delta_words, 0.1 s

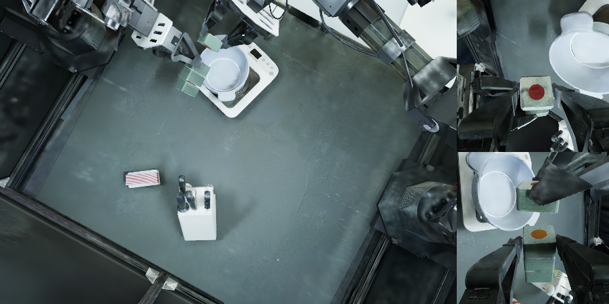R -71 609 235, 70 67 -23, 54 -72 -44, 37. L -30 604 283, -67 72 -18, 74 61 -29, 36. Camera 778, 0 100 9, 100 0 0

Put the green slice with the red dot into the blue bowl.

R left 2 near 7 tipnear 1 tipleft 1 close 37 L left 3 down 5 near 3 cw 4 tipright 9 close 36
